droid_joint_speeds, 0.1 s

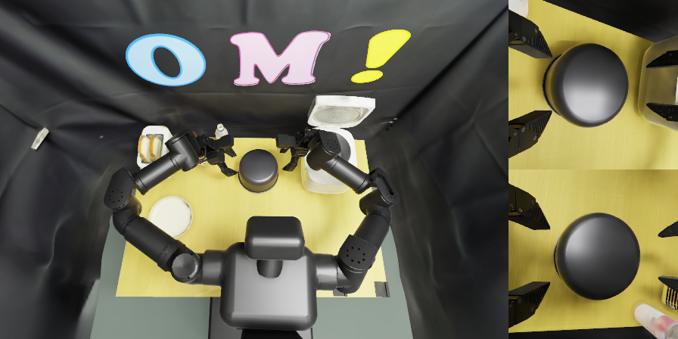R joints -64 -40 61 -106 0 55 84, 480 -87 147, -4 34 -94, 99 11 0, 80. L joints 89 120 87 -108 45 42 -50, 458 137 145, 5 -49 -87, -99 -10 0, 80. Camera -25 44 1283, 38 0 -93, 2 -100 0

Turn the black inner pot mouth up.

[0.01, 0.01, 0.00, 0.01, 0.00, -0.01, -0.01, 0.26, 0.02, -0.02, 0.01, -0.01, 0.00, -0.03, 0.00, 0.26]
